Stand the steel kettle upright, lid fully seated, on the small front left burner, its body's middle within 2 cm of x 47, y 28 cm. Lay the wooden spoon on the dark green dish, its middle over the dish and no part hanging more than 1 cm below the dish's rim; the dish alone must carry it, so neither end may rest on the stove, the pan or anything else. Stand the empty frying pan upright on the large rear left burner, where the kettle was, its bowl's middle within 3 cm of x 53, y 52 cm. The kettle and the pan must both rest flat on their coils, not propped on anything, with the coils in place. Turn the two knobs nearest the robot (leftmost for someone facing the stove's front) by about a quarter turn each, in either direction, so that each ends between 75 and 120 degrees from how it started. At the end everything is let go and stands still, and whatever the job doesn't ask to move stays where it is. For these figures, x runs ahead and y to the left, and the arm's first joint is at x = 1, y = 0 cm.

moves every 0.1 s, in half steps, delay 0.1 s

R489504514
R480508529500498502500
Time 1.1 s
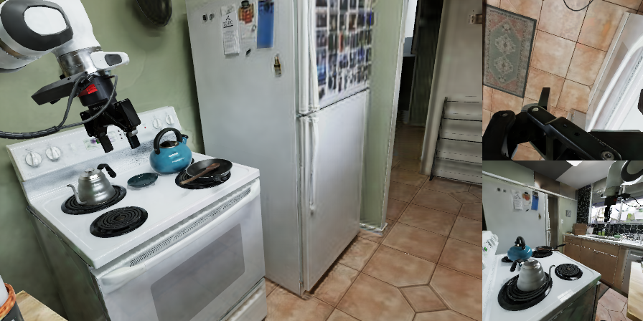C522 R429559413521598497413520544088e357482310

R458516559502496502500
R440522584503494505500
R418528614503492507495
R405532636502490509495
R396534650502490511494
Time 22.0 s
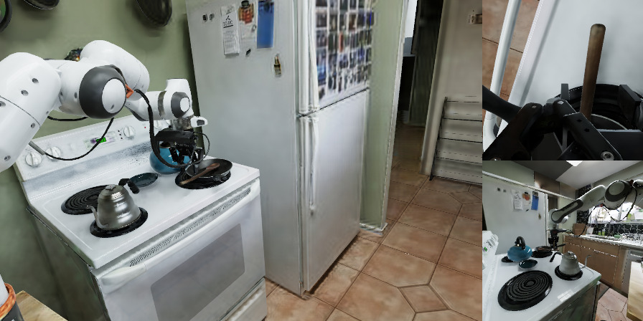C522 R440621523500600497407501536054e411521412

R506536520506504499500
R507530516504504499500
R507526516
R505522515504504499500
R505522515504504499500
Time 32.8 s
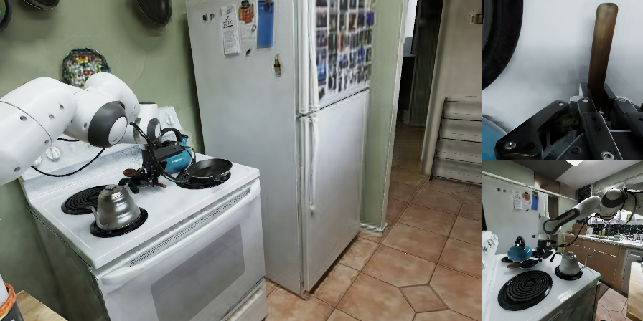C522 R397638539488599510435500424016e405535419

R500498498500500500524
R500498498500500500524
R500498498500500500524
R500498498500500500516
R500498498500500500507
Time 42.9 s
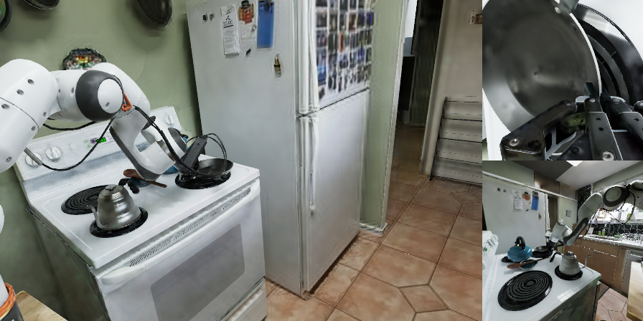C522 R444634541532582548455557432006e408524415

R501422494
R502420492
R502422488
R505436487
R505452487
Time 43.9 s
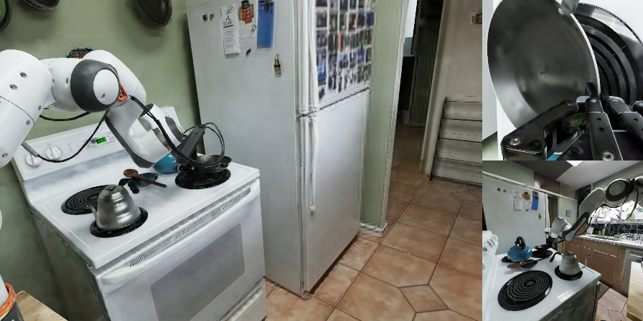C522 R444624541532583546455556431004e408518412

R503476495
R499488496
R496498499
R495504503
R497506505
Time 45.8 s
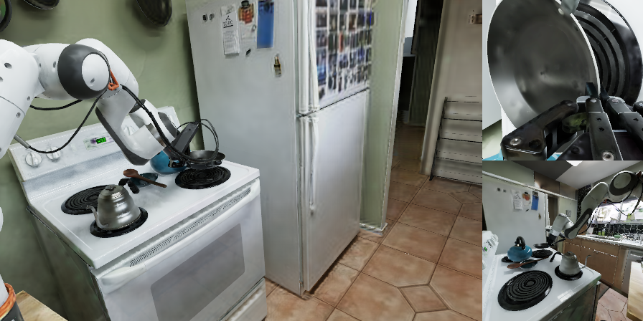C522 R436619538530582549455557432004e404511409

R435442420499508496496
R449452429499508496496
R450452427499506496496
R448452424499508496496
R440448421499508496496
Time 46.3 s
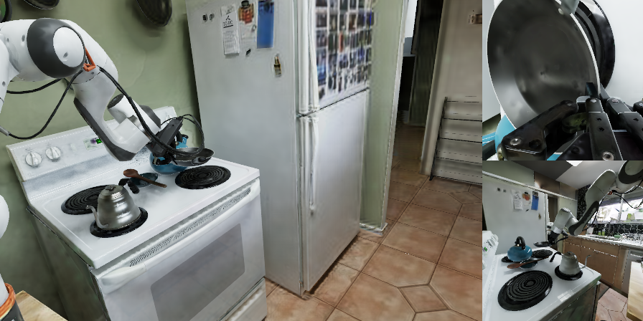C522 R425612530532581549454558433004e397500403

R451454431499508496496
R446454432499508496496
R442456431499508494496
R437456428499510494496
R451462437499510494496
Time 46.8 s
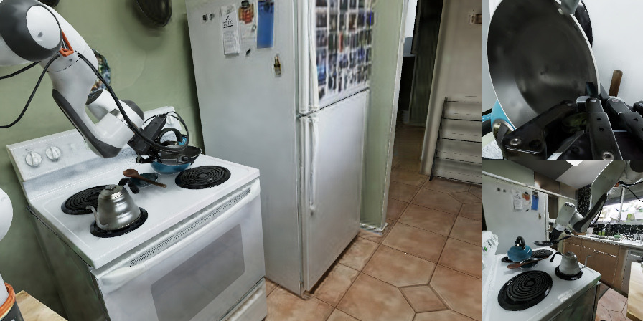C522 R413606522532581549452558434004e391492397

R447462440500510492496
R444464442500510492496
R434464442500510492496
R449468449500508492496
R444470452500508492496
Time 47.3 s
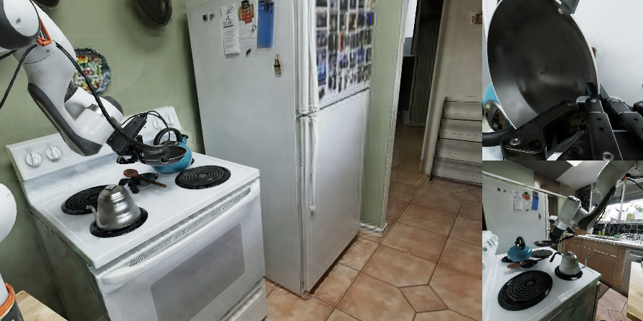C522 R399603515533581549451559436004e385487391

R440472453500508492496
R430472453500508492496
R445474460500508490496
R442476464502508490496
R440478465502508490496
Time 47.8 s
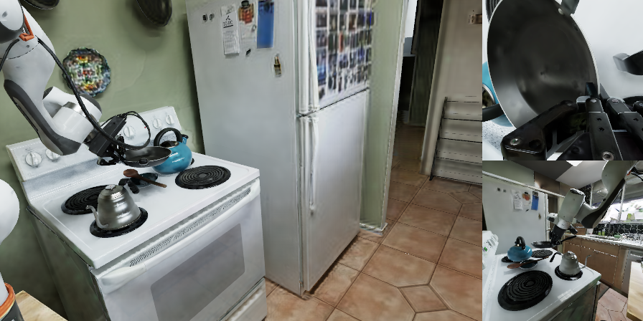C522 R385601511534581548450558436004e381484387

R431480468502508490496
R447480471502508490496
R444482474504508491496
R440484476504508491496
R431486478504508491496
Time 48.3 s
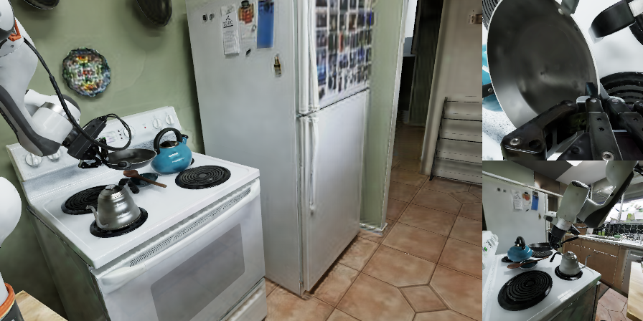C522 R370602507535581547449559437004e377484386

R447484481504508491496
R444486487504508491496
R440486492504508491496
R430490494504508491496
R441492498504508493496
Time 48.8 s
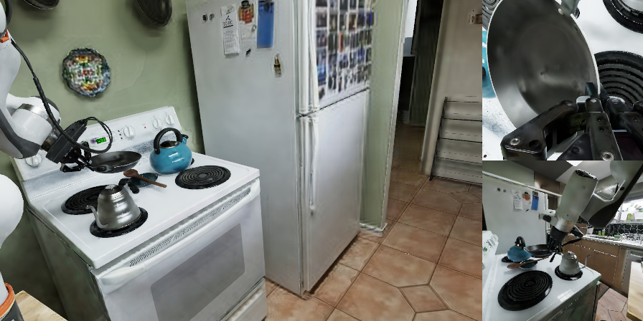C522 R356602504536580547449560438004e373484385

R437500500504508493496
R433506501502510492496
R424510501502510492496
R438508502502510492496
R442524505501510494496
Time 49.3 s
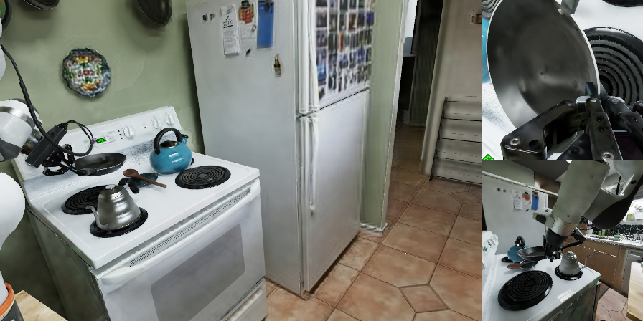C522 R342603502538579548449561439004e368486388

R445538507501510494496
R443550511501510494496
R455540509502510492496
R468552516502508492496
R482562521504508493496
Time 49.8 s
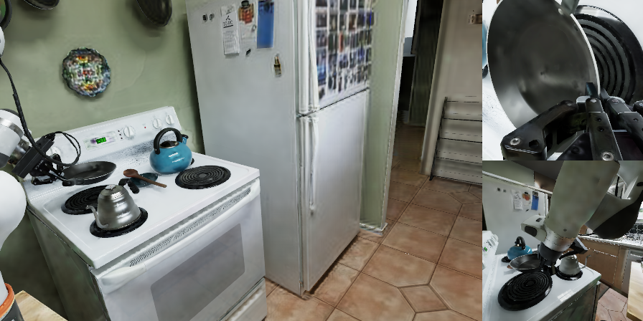C522 R330612502538580546447560440004e363492394

R491570525504506493496
R497558526506506491496
R499552526506504491496
R499542526508502491496
R499534526508502491496
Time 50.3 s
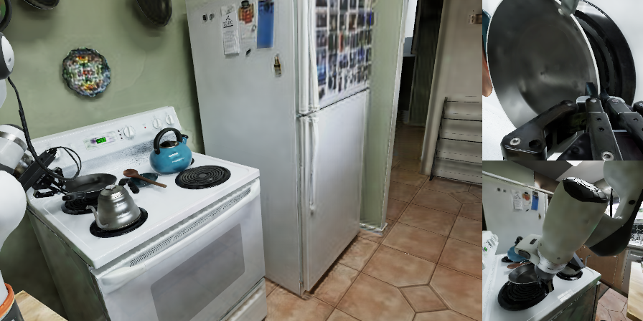C522 R328625503539581544446559440004e360499401

R499528524508502491496
R500522522507502493496
R500516520507502493496
R502512519507502493496
R501510516507500493496
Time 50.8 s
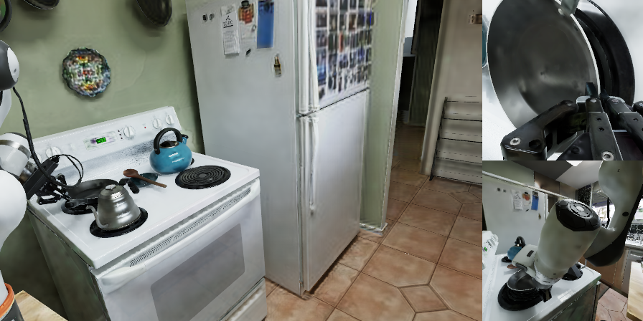C522 R328632505540580544446560440004e358504404

R501510516507500493496
R501512515506500493496
R502512513505500495496
R502510511505502495496
R502506509505502495496
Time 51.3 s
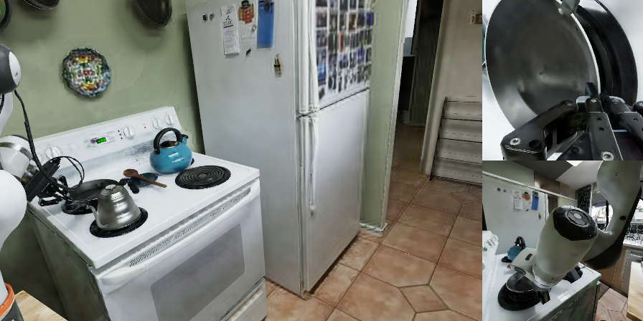C522 R327634507540580545447560441004e357506406

R503506507505502495496
R503506507505500495496
R503506505505500495496
R501504504503500495496
hold
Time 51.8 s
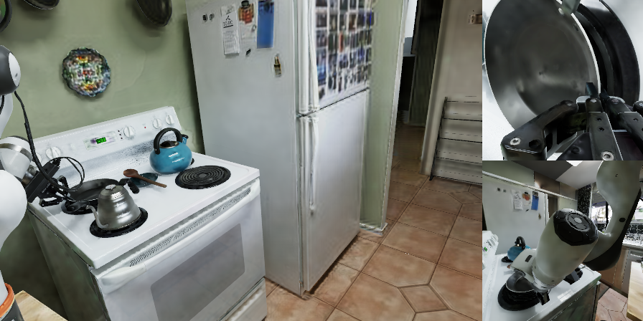C522 R328634507541579546448562441004e357507406

hold
hold
hold
hold
hold
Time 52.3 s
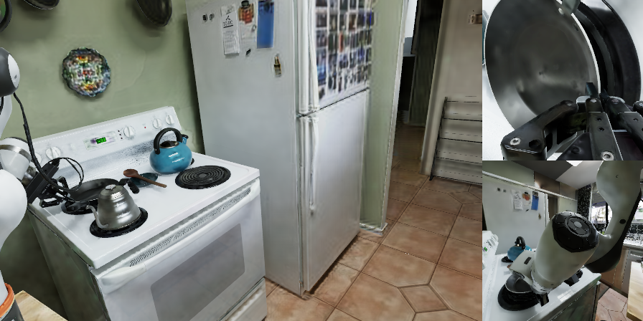C522 R327635508542578546448563442004e356507406

hold
R502498498500502500521
R502498498500502500521
R502498498500502500519
R501500496500500500510
R499502494
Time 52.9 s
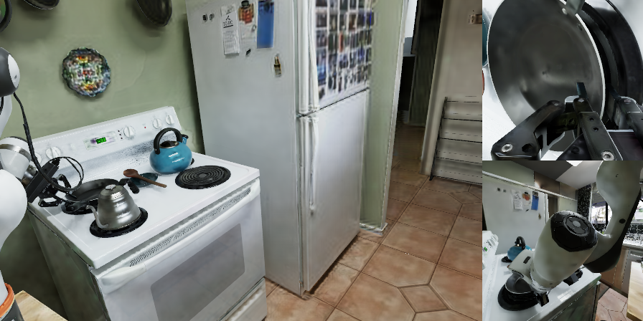C522 R328634508543577547448563442024e356507406

R499502494
R499502494
R499502494
R501502494
R501502494
R501502496
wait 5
R490482488
R482464478
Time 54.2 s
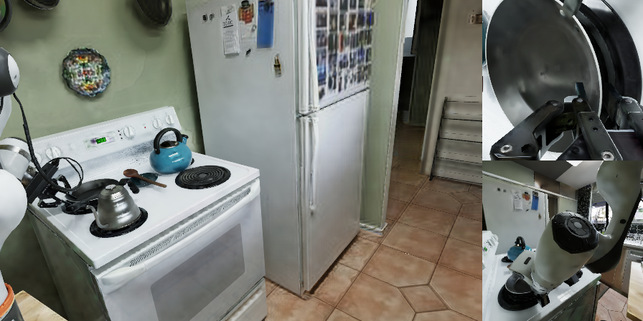C522 R328634508543578547448563442025e356507406

R466422479501496516500
R455386481500494531500
R450360494500488553500
R454346505497484567500
R460346516497480575500
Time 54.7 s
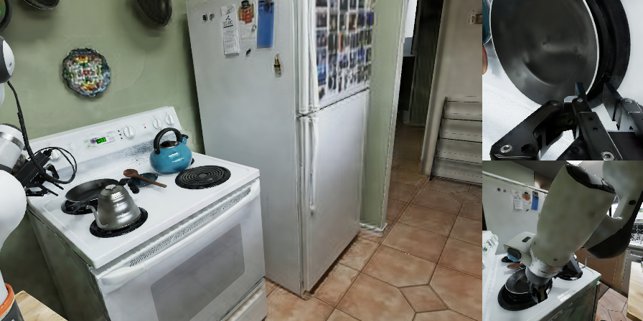C522 R317620507527582550441555441025e360499401

R461350523497478577500
R452358527499478577509
R440364533501478578509
R437380538502480572515
R438392545503480566508
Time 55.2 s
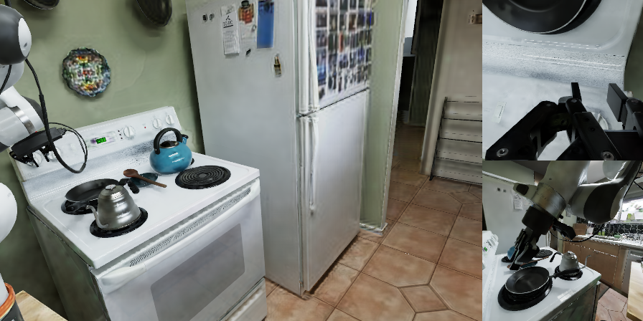C522 R306592512478585548429521432035e377490395

R450416547505484556510
R460434549505488548500
R476458548503494533500
R489472543503498523500
R496478538505500515500
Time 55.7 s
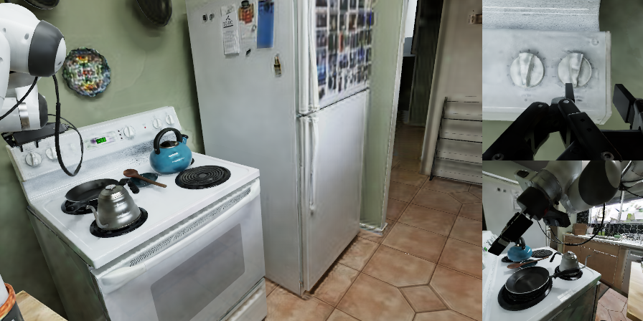C522 R298580515453576545433502426046e390493398

R502480533504500511500
R504478531504502509500
R508478532505502507500
R509482526505502507500
R507492518
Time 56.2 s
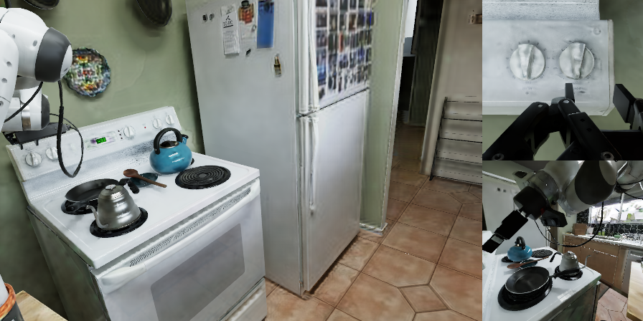C522 R297578517450573546433500426046e391496400

R502498509
hold
hold
hold
hold
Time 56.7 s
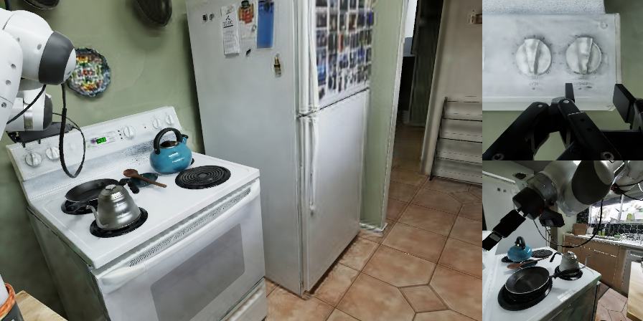C522 R297578519448572547432499426046e392497402

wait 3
R502516500
R500532502
R497558505
R493574507
R488576508
R491556506
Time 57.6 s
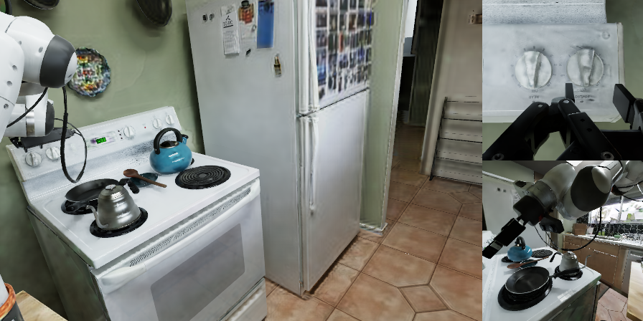C522 R297584520448572547432499427046e391499403

R485542513
R484530519
R481524523
R482522521
R483522521
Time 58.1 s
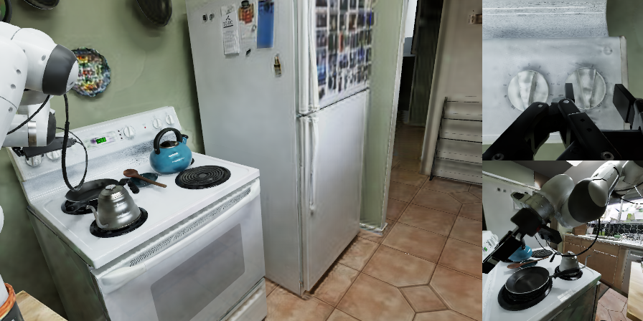C522 R295591521448572546432498427046e389503407

R486522520
R486524518
R486524518
R489520516
R491516513
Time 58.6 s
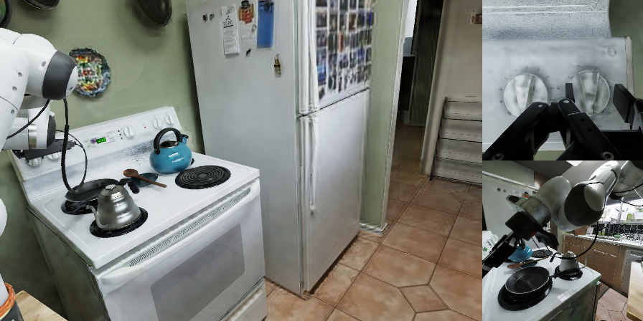C522 R293594523448572546432498427046e387505409

R494512511
R496510507
R496508507
R497508505
R497508505
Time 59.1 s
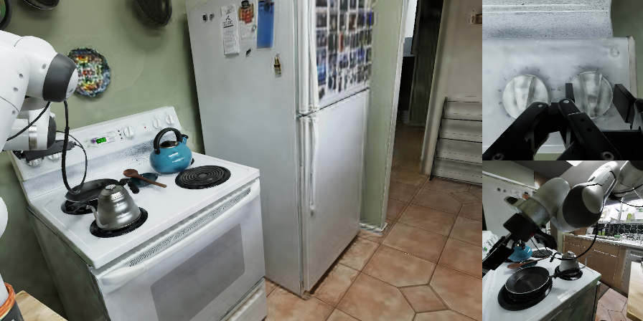C522 R293595524448572546432499426046e386507410

R497506504
hold
hold
hold
hold
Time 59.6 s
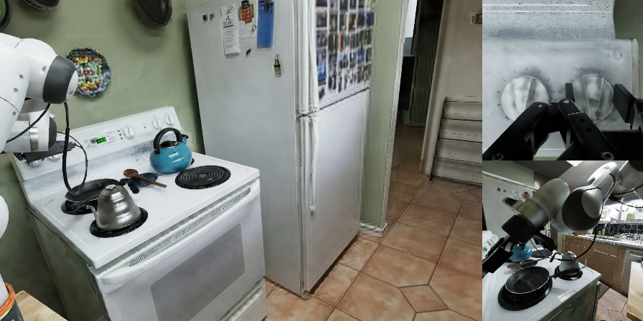C522 R292596524448572547433500426046e385507411

hold
R500500498500500498460
R500500498500500498460
R500500498500500498460
R502498498500500500467
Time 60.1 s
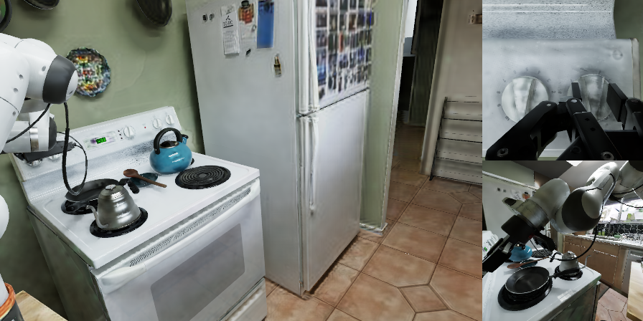C522 R292596525449572547432500426029e385508411

R502496498500500500476
R504496499500500500481
R504496499500500500481
R504496499500500500481
R504496499
R504496499
R504496499
R504498499
R502498498493502505490
R502496498488506510490
R503496496476512520490
R503496496465516530490
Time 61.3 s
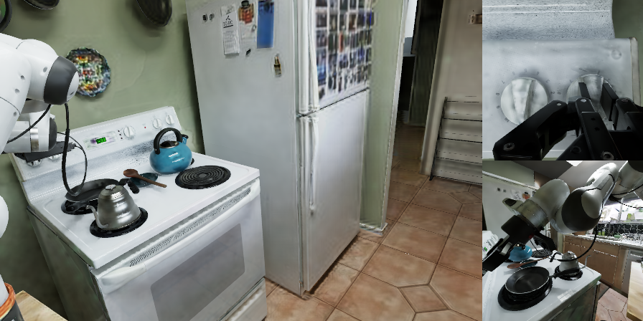C522 R292596524448572546431497427019e387509411

R503496496453520540490
R503496496445524548490
R502496498440526553490
R502496498438528555490
R502496498438528557490
